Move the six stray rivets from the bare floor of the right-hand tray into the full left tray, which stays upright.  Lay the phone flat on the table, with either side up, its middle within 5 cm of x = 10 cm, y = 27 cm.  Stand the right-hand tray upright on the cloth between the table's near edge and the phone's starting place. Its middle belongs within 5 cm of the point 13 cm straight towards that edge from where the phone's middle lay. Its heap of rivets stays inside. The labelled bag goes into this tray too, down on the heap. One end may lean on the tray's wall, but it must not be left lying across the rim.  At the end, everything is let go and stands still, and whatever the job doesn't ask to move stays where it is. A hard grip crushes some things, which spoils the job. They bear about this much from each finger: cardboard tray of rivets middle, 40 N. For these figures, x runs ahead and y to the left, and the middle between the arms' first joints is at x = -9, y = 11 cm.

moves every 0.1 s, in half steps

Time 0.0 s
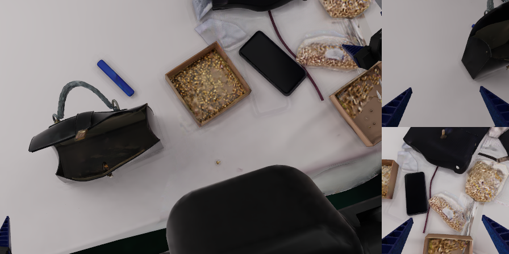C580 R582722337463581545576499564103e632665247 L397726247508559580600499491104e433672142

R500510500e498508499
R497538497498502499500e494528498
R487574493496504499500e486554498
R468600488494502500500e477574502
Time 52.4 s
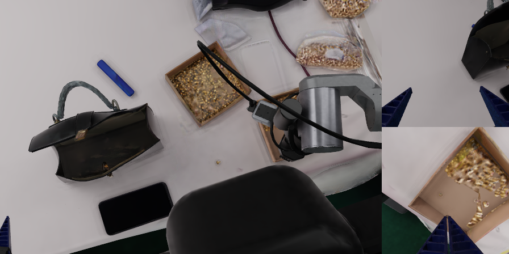C580 R555760286500600500547500588005e613673281 L397726247508559580600499491104e433672142

R500494500
hold
hold
hold
R470504519502508509496e493508504
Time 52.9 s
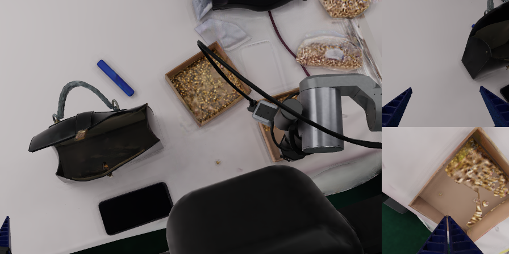C580 R554759287499600500548500588005e612674281 L397726247508559580600499491104e433672142

R399512563509530527496e469530517
R324512611517552546496e439550529
R291498629517560554496e421556535
R309482614510552550496e420546531
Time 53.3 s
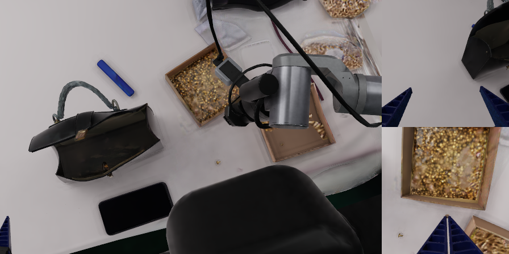C580 R518760308469594516575513565005e601682286 L397726247508559580600499491104e433672142

R374482573504532534496e445528519
R453492531501514513496e478510507
R494500509
hold
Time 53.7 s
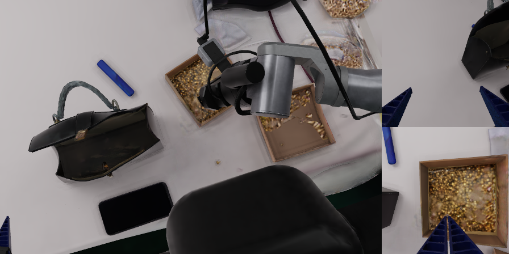C580 R507758314462590520579521557005e595685288 L397726247508559580600499491104e433672142

hold
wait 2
R500512500
R500524500
R501532496
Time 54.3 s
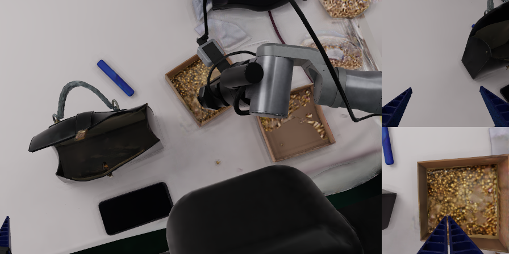C580 R507761315462590521579521557005e594687288 L397726247508559580600499491104e433672142

R503532497
R502532499
R502532499
R501530496
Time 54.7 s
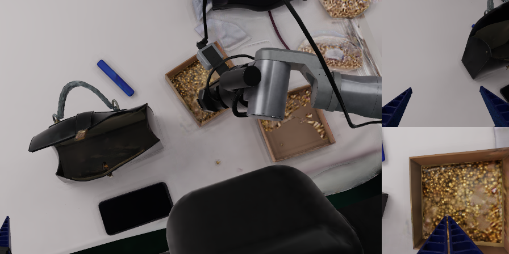C580 R507767315462590521579521557005e594689287 L397726247508559580600499491104e433672142

R503520497
R502512499500498500514
R501510498500498500510
R502496499500500500506
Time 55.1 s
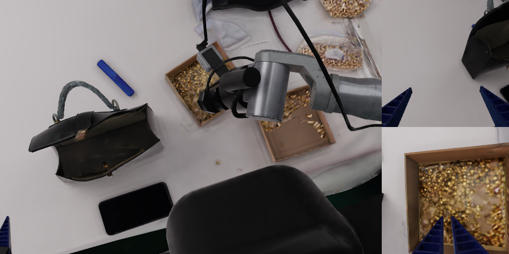C580 R507769315461590520579521558014e593690286 L397726247508559580600499491104e433672142

R501480498
R501470498
R498468499
R498470499
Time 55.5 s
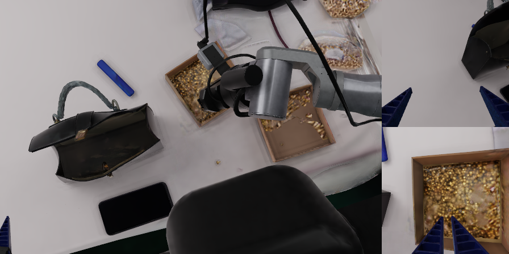C580 R507763314462590520579521558014e594688287 L397726247508559580600499491104e433672142

R498470499
R500470500
R500476500
R498488499
